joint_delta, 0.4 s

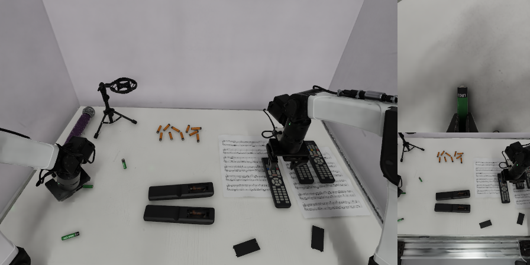R joints 24 110 87 -64 1 21, 343 -254 94, 5 -1 -100, -4 100 -1, 62. L joints -12 94 41 -23 -27 -62, 297 416 14, 30 41 -86, 80 -60 -1, 9. Camera -176 7 670, 76 0 -65, 1 -100 2

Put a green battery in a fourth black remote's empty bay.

R500500500500500500499 L499448543425507503491
